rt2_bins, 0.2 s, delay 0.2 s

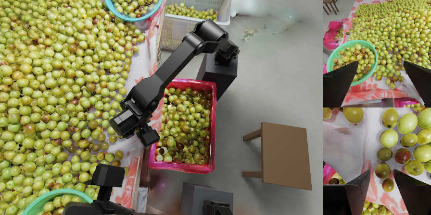R 312 65 32, 19 15 -97, 65 -76 1, 44. L 356 307 277, 77 -1 -64, -2 -100 0, 86. Camera 195 212 735, 5 -32 -94, -99 -16 0

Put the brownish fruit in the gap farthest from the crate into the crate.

0 128 128 126 129 129 128 142 128 128 128 128 128 128 0
